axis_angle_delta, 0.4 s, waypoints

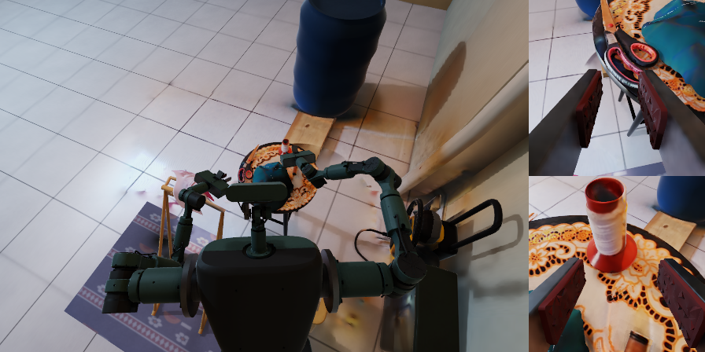R 663 -163 93, 75 14 -65, 17 -99 -1, 43. L 526 163 103, 61 -50 -61, -63 -78 0, 21. Camera -110 -21 1241, 49 0 -87, -3 -100 -2

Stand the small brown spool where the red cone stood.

right position: -5.9 -1.5 -1.8; rotation: -0.03 0.20 -0.98 21.6
left position: 0.0 0.0 0.0; rotation: 0.83 0.03 -0.56 0.1; gripper: 2.0
